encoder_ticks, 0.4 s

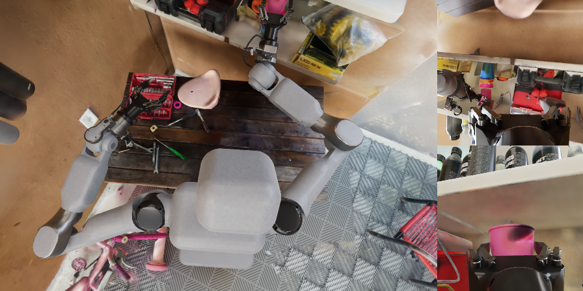R joints -151 -52 127 91 68 4 62, 750 -161 540, 90 -12 43, -13 -99 1, 77. L joints 119 -23 -96 -129 89 -13 -19, 452 248 375, 80 -59 0, 59 80 -11, 87. Camera -26 0 1171, 30 2 -95, 7 -100 0
330,1453,3494,3087,2816,2098,2749,77,3405,1785,957,586,3066,1904,1835,87

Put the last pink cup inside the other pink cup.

293,1453,3473,3088,2781,2138,2771,67,3405,1785,957,586,3066,1904,1835,88
